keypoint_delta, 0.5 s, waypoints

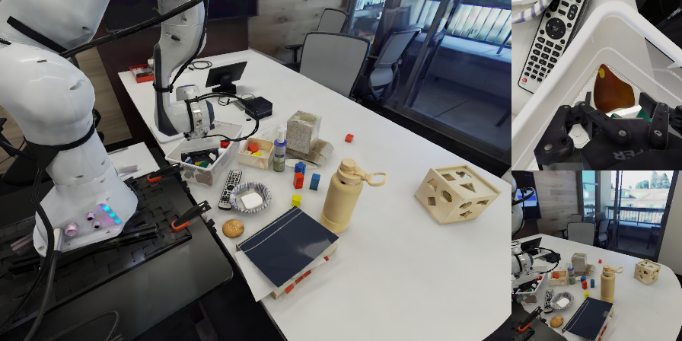R -213 660 729, 6 97 -21, -96 0 -27, 80. Camera 684, 0 66 75, 100 0 0

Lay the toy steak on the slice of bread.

R498512500504502504495502503
